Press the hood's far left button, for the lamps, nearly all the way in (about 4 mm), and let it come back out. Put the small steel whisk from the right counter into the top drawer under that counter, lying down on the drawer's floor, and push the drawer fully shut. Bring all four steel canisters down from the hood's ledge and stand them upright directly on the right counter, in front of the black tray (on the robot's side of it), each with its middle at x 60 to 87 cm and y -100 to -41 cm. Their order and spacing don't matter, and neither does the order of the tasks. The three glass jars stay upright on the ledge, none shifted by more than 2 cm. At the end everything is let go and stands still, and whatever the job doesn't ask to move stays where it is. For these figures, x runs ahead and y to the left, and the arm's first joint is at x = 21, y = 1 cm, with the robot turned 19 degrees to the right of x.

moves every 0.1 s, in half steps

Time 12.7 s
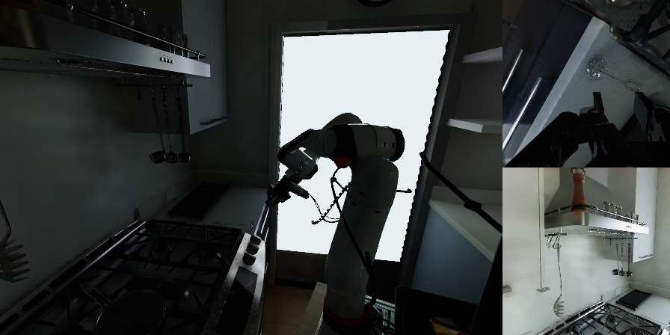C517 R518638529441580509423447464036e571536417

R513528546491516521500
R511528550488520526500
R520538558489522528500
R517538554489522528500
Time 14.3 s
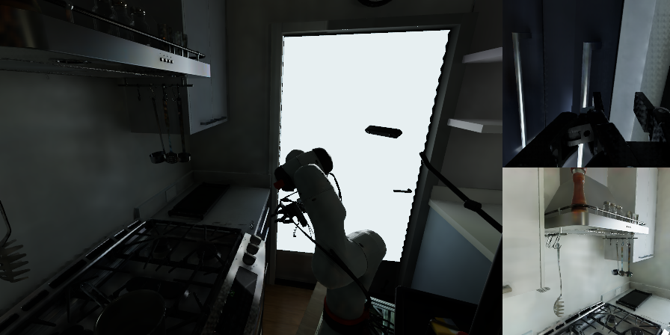C517 R525677564417554517446416505036e543570464

R497524519497502505500
R499522516497502505500
R499530516497502505500
R499526513
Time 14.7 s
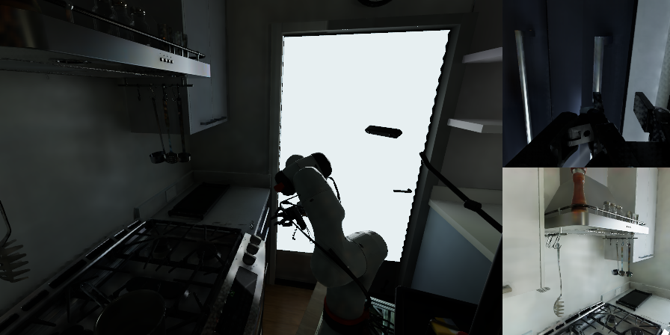C517 R525683567416552517449415508036e544576467

R497514512498502503500
R496510509
R501514510
R499514509501502503500
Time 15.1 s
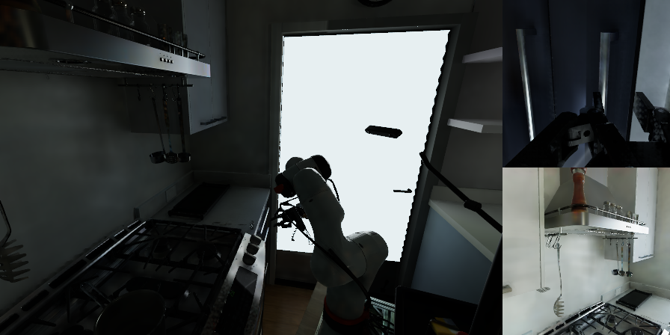C517 R525685568416551517450414509036e545578469

R499512509
R500512507498502503500
R500506507
R500500504
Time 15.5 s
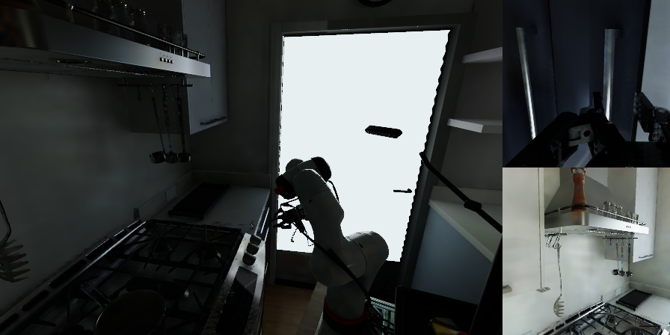C517 R524687569415550517451413510036e545580470

hold
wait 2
R475514503
R449530505
R444538506
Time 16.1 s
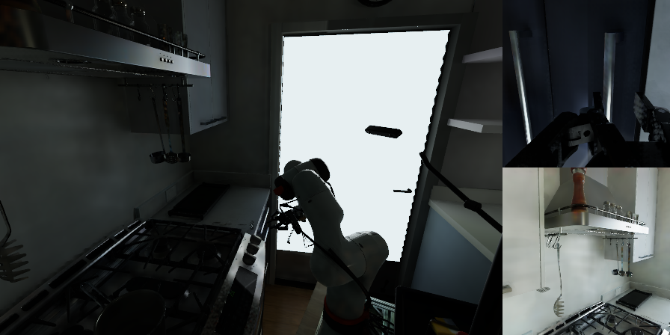C517 R518691569415550517451413511036e544582471

R459530509
R475516510
R474516511
R467522510
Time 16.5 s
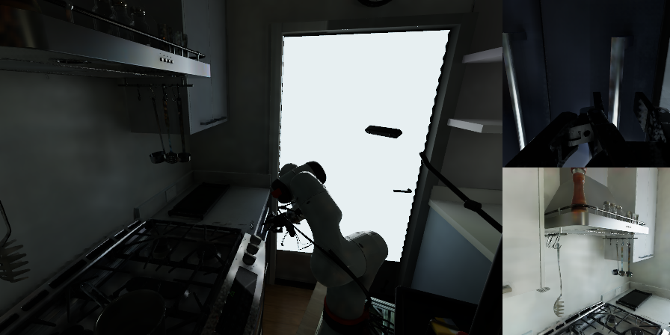C517 R511695571415550517451413510036e541585471

R478514508501500498464
R495504504501500498464
R505496503500500500468
R504498500500500500477
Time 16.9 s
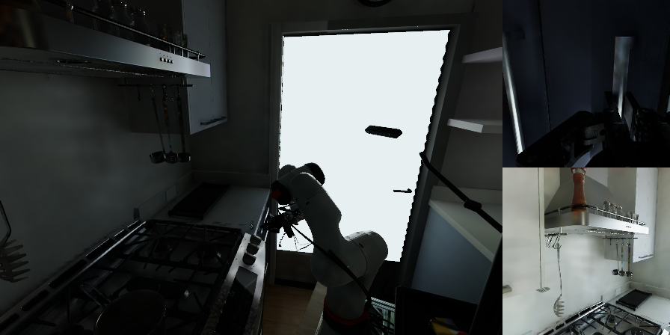C517 R509696571415550517451413510014e540586472

R500500500500500500487
R501500498500500500488
R503500499500500500488
R501500498500500500488
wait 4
R511500498
R519500496
R539500492
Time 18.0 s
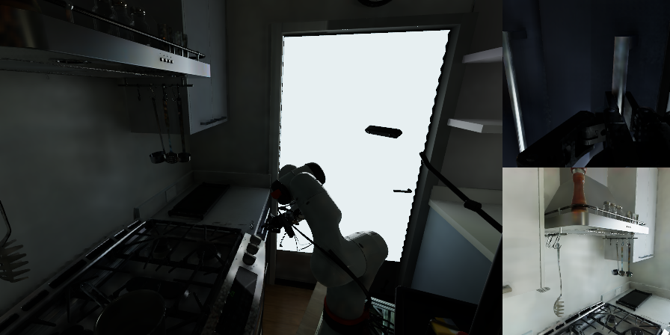C517 R512696571415550517451413510013e542586472

R553500489
R566500486
R575500484
R561500487
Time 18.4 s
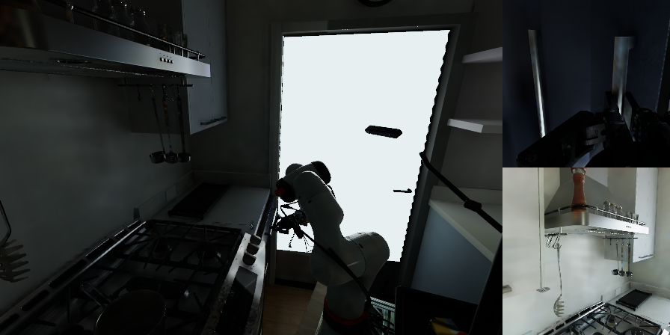C517 R525696568415550517451413510013e546585473

R558500488
R558500488
R555500488
R566500486
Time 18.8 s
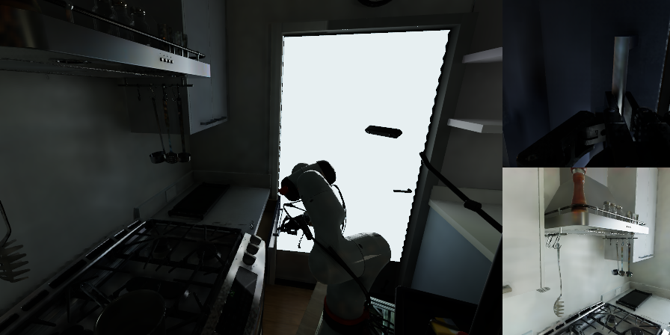C517 R536696566415550517451413510013e552584474

R570500483
R561500487
R562500485
R558500488
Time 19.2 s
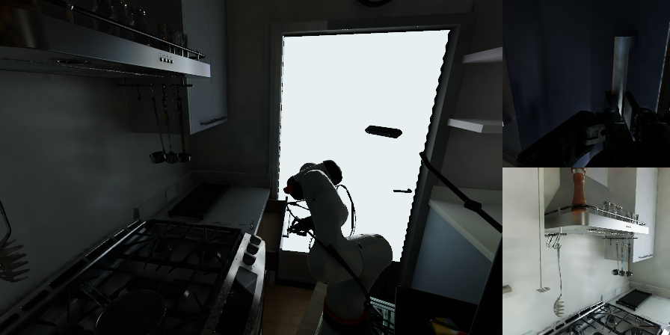C517 R549696563415550518451413510013e557584475

R555500488
R536500492
R528500494
R520500494
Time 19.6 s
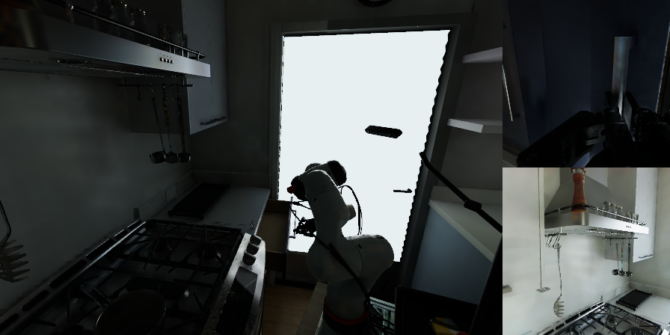C517 R557696562415550518451413510013e562585476

R523500494
R528500494
R526500493
R518500495
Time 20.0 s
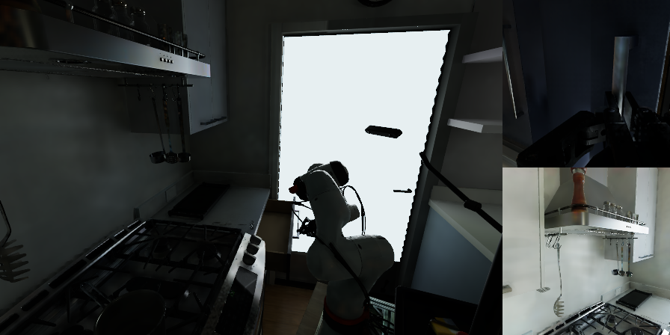C517 R562696561415550518451413510013e564585476

R512500496
R512500496
R515500495
R515500495
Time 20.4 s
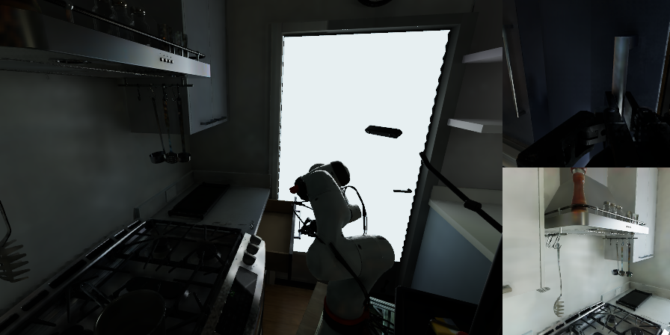C517 R564696560415550518451413510013e565585476

R507500497
hold
hold
hold
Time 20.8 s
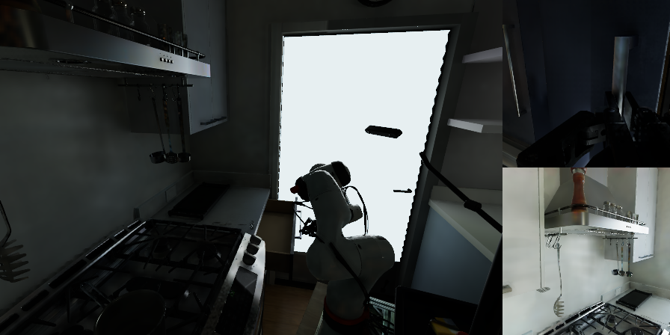C517 R565696560415550518451413510013e565585476

R498500499500498500524
R498500499500498500524
R498500499500500500522
R501500506501502498513
